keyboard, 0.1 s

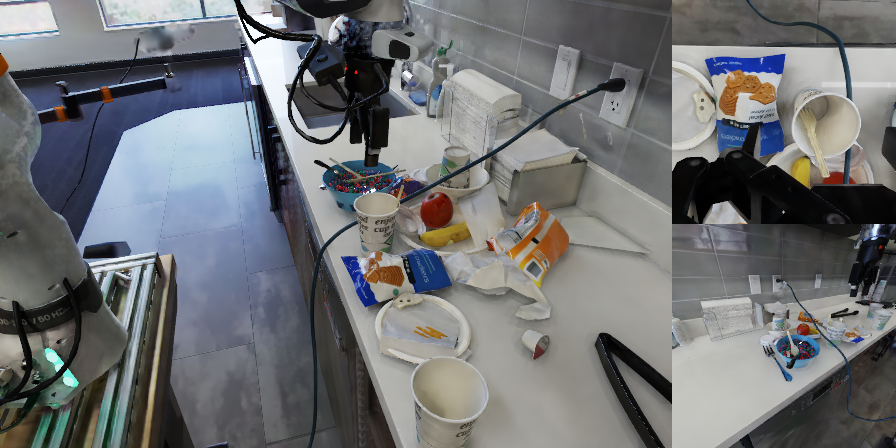R 30 321 699, -8 100 2, -23 -4 97, 88. Camera 560, -3 55 84, 100 5 0

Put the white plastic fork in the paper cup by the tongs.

> d8 f6 w8 q2 l1
